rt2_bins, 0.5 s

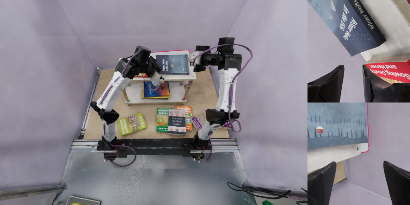R 413 -246 433, 62 61 -49, 62 0 78, 78. L 393 -5 411, 56 -56 -61, -24 59 -77, 32. Camera -176 -3 952, 49 1 -87, 0 -100 -1

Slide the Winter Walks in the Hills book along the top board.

0 128 128 128 128 128 128 26 127 128 127 128 128 128 164
